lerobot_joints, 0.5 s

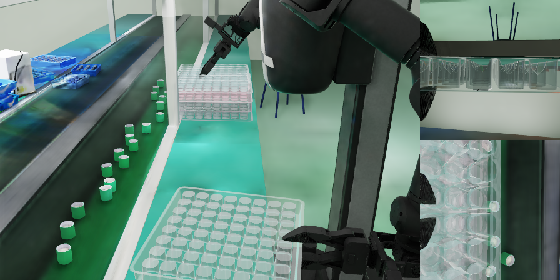R joints 32 -39 -50 -106 -19 53 46, 309 -631 137, 62 2 -79, 3 -100 0, 16. L joints 52 24 -8 -64 114 4 -84, 46 370 18, 100 -3 1, -1 0 100, 35. Camera 160 1155 582, 6 -92 -38, -100 -6 0
{"right_j1.pos": 32.0, "right_j2.pos": -39.2, "right_j3.pos": -50.0, "right_j4.pos": -106.2, "right_j5.pos": -19.2, "right_j6.pos": 53.2, "right_j7.pos": 46.2, "right_grip.pos": 17, "left_j1.pos": 51.8, "left_j2.pos": 24.5, "left_j3.pos": -8.3, "left_j4.pos": -64.0, "left_j5.pos": 113.7, "left_j6.pos": 4.4, "left_j7.pos": -84.5, "left_grip.pos": 38}

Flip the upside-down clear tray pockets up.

{"right_j1.pos": 32.0, "right_j2.pos": -39.2, "right_j3.pos": -50.0, "right_j4.pos": -106.2, "right_j5.pos": -19.1, "right_j6.pos": 53.3, "right_j7.pos": 46.1, "right_grip.pos": 16, "left_j1.pos": 68.0, "left_j2.pos": 21.9, "left_j3.pos": -2.3, "left_j4.pos": -90.8, "left_j5.pos": 111.7, "left_j6.pos": -10.5, "left_j7.pos": -73.5, "left_grip.pos": 0}
